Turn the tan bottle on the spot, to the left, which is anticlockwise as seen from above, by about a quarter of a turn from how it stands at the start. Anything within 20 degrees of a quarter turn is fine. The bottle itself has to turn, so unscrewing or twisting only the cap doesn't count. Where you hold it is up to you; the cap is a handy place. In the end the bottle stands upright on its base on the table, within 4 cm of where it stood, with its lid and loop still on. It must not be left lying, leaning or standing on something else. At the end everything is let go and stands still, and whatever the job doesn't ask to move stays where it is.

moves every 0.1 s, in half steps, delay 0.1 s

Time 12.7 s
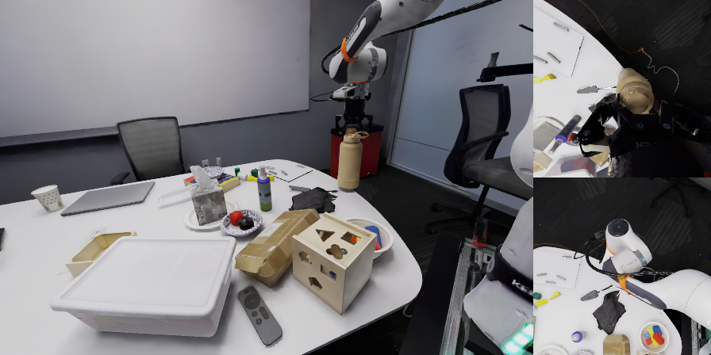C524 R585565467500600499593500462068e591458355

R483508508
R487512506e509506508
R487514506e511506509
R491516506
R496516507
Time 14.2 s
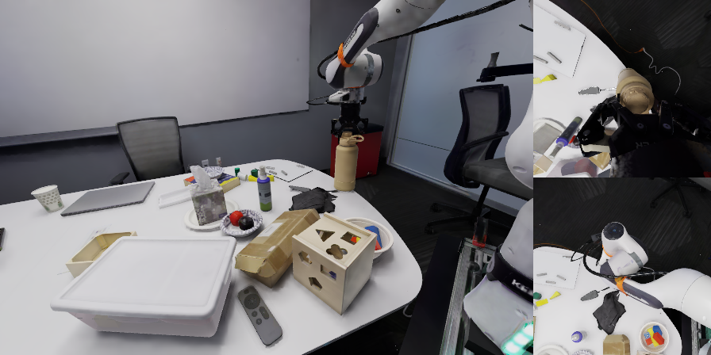C524 R582569469500600499593500462068e592460357

R500500500501500498519
R500500500501500498519
R500500500500500500519
R501502496500500500513
R501506491497500501505
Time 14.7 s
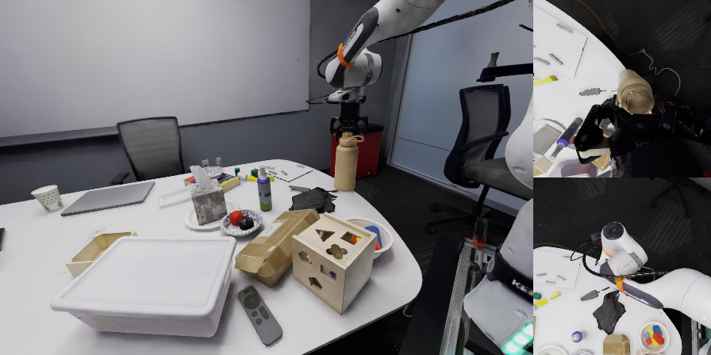C524 R582568470500600501593500462085e592460357

R499508490
R499508490
R499508490
R499506490
R500506493
R499502494
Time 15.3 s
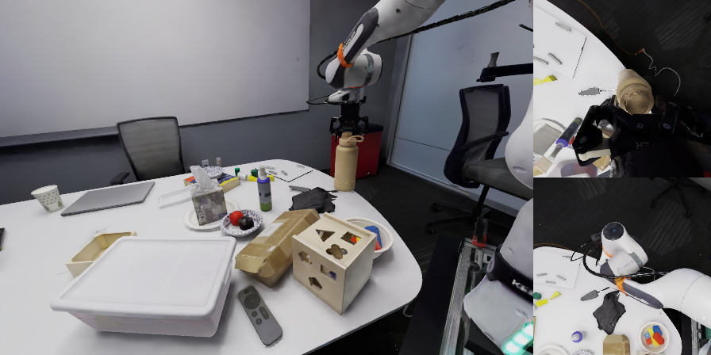C524 R582569469500600500593500462087e592460357

hold
R498476499
R498452499
R498412499
R500378500
R500372500
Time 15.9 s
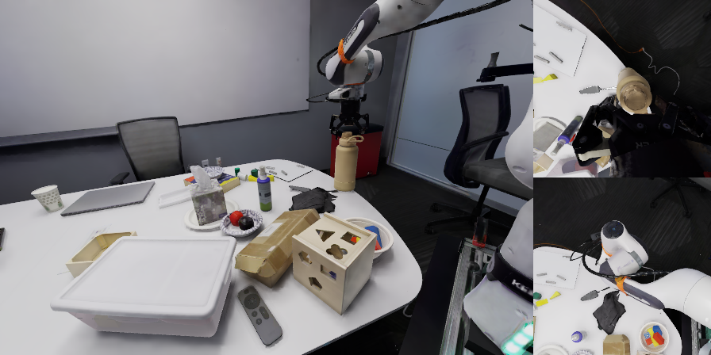C524 R582564469500600499593500462087e592459356

R503380499
R504420501
R506458502
R508484503e510498499
R508496503e509502504
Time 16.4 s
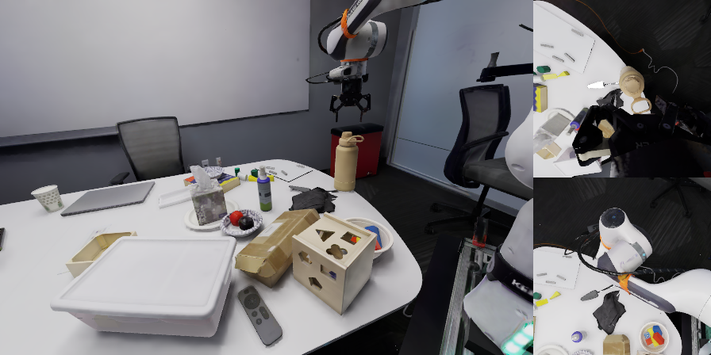C524 R581547468499600500593501463087e593456351

R508496503
R507496504
R502494504
R499494504
R499496504
